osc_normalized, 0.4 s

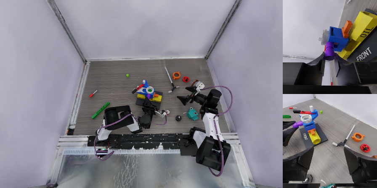R 274 -245 179, 69 71 -13, 72 -69 4, 88. L 255 -9 119, 96 -27 1, -5 -20 -98, 26. Camera -164 11 956, 49 2 -87, -1 -100 -3

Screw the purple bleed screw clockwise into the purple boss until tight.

[0.144, -0.258, -0.022, 0.043, -0.014, -0.204, -1.00, -0.152, 0.046, -0.009, -0.017, 0.018, -0.002, 0.11]
